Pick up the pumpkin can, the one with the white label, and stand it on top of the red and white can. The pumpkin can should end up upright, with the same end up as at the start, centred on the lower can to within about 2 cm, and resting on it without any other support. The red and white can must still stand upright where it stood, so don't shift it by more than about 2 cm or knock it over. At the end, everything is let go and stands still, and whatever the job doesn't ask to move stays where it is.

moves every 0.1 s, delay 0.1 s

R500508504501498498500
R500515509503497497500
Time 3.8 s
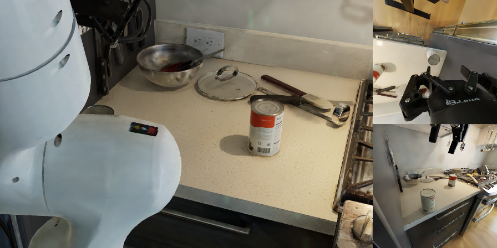C532 R449608478481596519403478512088e461504353

R501528516505494494500
R501538522506492492500
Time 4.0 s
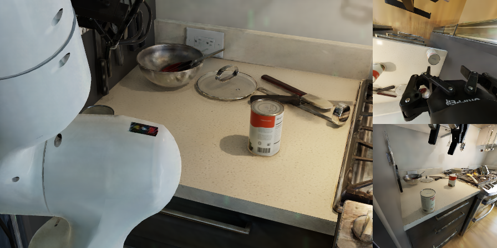C532 R449609479482596520403479511088e461504354

R501540522506492492500
R500543524507491492500
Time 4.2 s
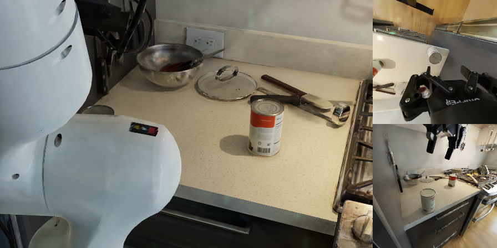C532 R450615481485596522402483507088e461504358

R501542525507490492500
R500540524507491492500
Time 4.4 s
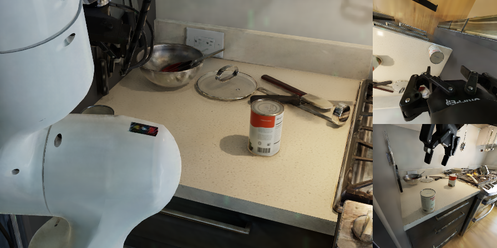C532 R450621484488596525401486503088e461504364

R500532520505492493500
R500527517505493494500
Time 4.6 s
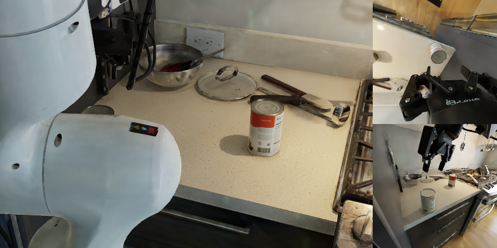C532 R450627487490596527400490499088e461504370

R500522515504494495500
R501518513504495496500
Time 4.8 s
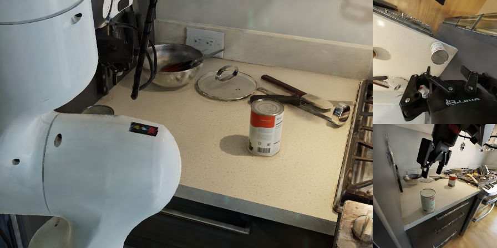C532 R450631489492595529400493495088e462505375

R501515512504497496500
R502513511503498497500
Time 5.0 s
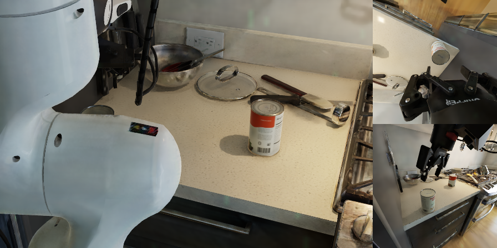C532 R450633490493595530400495493088e462505377

R501510509503499498500
R501509508503499498500
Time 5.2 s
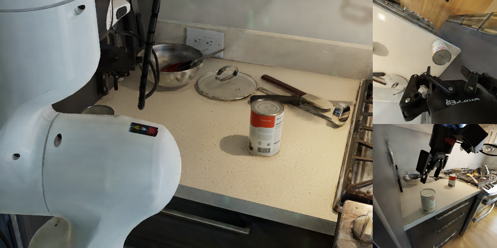C532 R450636492494595531400497491088e462506380

R501509507503499498500
R501509506502499498500
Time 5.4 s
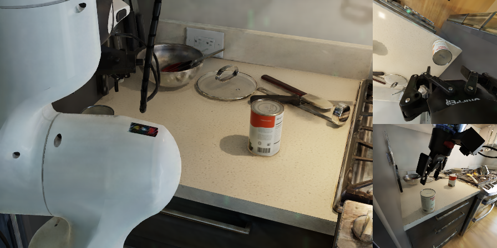C532 R450637492495595532401498489088e462506382

R501508505
R501505504
